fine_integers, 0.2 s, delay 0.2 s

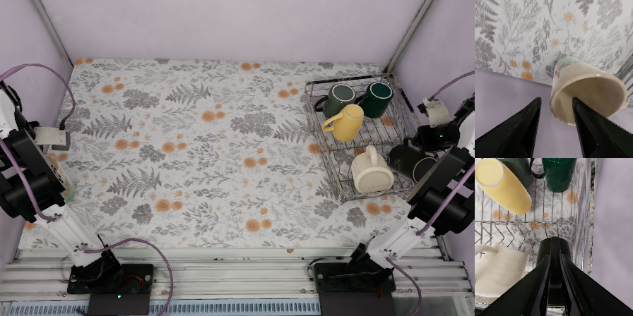R 328 -497 163, 42 9 -90, 20 -98 0, 15. L 276 505 136, -2 2 -100, -96 -29 2, 49. Camera -187 37 939, 51 -5 -86, -1 -100 4
32835,-49706,16291,-30053,-3007,-6792,1481,27554,50518,13575,-25194,18678,544,4901

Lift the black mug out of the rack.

33676,-49679,17003,-30517,-2979,-4845,8,28215,50464,15233,-25103,18604,-2,4974
